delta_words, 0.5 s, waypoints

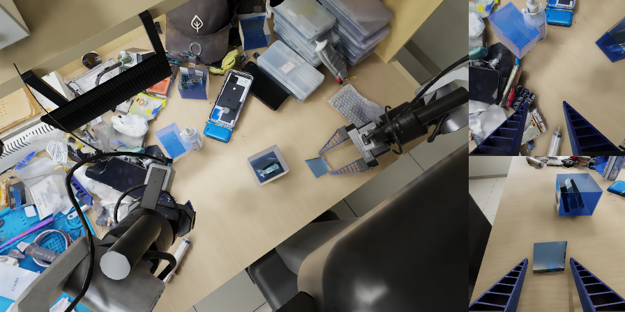R 248 716 180, -80 47 -37, -43 0 90, 61. L -128 611 68, 10 87 49, 98 0 -20, 51. Camera 732, 0 96 27, 100 0 0

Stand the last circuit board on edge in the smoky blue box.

R left 1 down 11 tipaway 0 open 1 L right 0 tipaway 0 close 1
